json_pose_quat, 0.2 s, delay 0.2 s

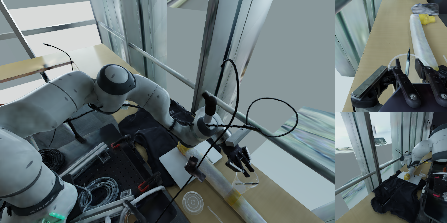R 679 -342 141, 5 -89 -46, -100 -7 2, 34. Camera 210 -383 804, 43 58 -69, 81 -59 0
{"arm": {"position": [0.679, -0.342, 0.141], "rotation": [0.362, 0.625, -0.580, 0.377], "gripper": 0.034}}

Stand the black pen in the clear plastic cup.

{"arm": {"position": [0.664, -0.262, 0.202], "rotation": [0.356, 0.622, -0.590, 0.371]}}
